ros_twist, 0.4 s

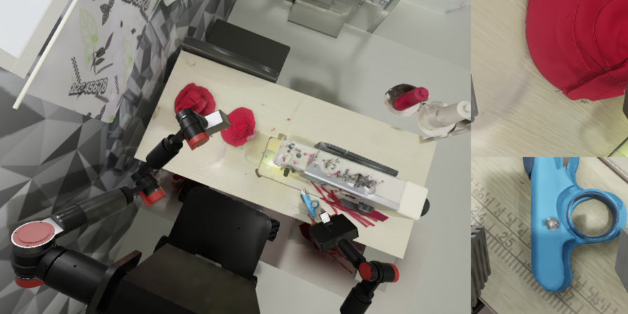R 348 -323 59, 35 36 -86, 71 -70 0, 49. L 493 166 124, 18 -18 -97, 68 -69 25, 58. Camera 313 15 1044, 12 5 -99, 39 -92 0

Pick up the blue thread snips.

right_twist: {linear: {x: -0.001, y: -0.008, z: -0.033}, angular: {x: -0.01, y: 0.00, z: 0.00}}
right_gripper: {position: 0.044}
left_twist: {linear: {x: 0.000, y: 0.000, z: 0.000}, angular: {x: 0.00, y: 0.00, z: 0.00}}
left_gripper: {position: 0.058}
